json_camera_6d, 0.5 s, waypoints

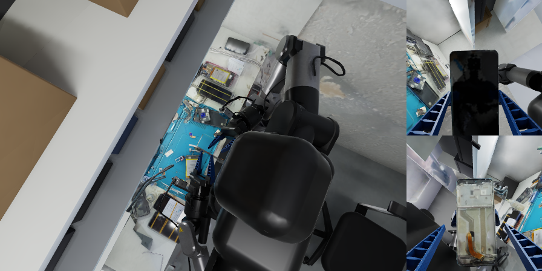R 53 51 749, -73 61 -31, -45 -8 89, 98. L 12 81 733, 16 -99 0, 46 7 -88, 76. Camera 940, 0 -16 -99
{"right": {"position": [0.053, 0.051, 0.749], "rotation": [-0.517, -0.788, -0.335, -0.452, -0.081, 0.888], "gripper": 0.098}, "left": {"position": [0.012, 0.081, 0.733], "rotation": [-0.874, -0.140, -0.466, 0.460, 0.074, -0.885], "gripper": 0.076}}

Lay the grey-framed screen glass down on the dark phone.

{"right": {"position": [0.041, 0.077, 0.747], "rotation": [-0.517, -0.788, -0.333, -0.450, -0.080, 0.889], "gripper": 0.098}, "left": {"position": [0.013, 0.080, 0.731], "rotation": [-0.879, -0.131, -0.458, 0.451, 0.082, -0.889], "gripper": 0.066}}
